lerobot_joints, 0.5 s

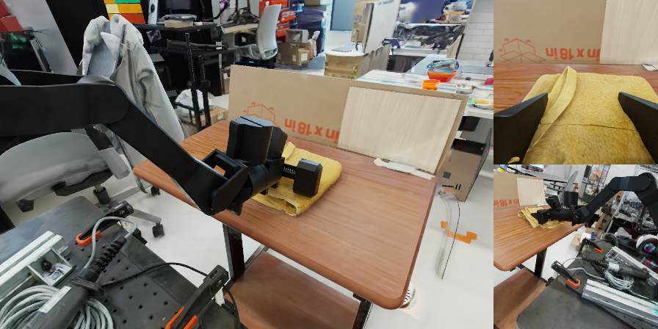R joints -10 142 83 41 -18 -5, 626 -63 31, 95 13 -30, 14 -99 -1, 86. Camera 205 -332 341, 62 57 -53, 64 -76 -6
{"j1.pos": -10.5, "j2.pos": 142.2, "j3.pos": 82.9, "j4.pos": 41.4, "j5.pos": -17.7, "j6.pos": -4.9, "grip.pos": 100}

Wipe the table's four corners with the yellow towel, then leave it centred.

{"j1.pos": -8.6, "j2.pos": 143.0, "j3.pos": 84.0, "j4.pos": 41.1, "j5.pos": -17.0, "j6.pos": -4.7, "grip.pos": 100}
